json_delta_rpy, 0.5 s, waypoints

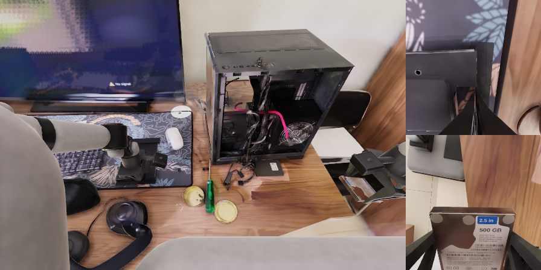R 327 -335 158, -6 34 -94, 99 17 -1, 69. L 442 282 21, -4 1 -100, -100 -6 4, 2. Base. Camera 64 60 616, 70 0 -71, 0 -100 0

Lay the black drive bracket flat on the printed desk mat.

{"right": {"rotation": {"roll": -0.1, "pitch": 0.1, "yaw": -0.1}, "grip": 0.65}, "left": {"position": {"x": -0.3, "y": 0.8, "z": -3.3}, "rotation": {"roll": 0.2, "pitch": 0.0, "yaw": 0.0}, "grip": 0.17}}
